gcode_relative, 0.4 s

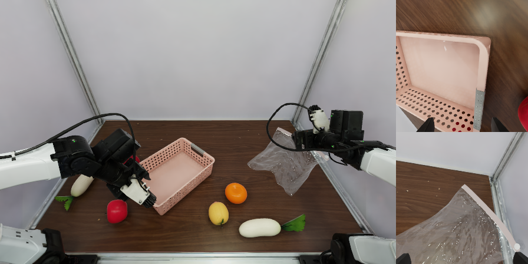R 362 -401 207, 87 -2 -49, 6 -99 15, 95. L 188 182 143, 33 -31 -89, -64 62 -45, 55. Camera -173 1 651, 78 0 -63, 0 -100 0

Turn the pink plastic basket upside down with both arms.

T2 G91 G1 X-0.8 Y0.1 Z-29.8 A0.2 B0.3 C0.1 S41.9
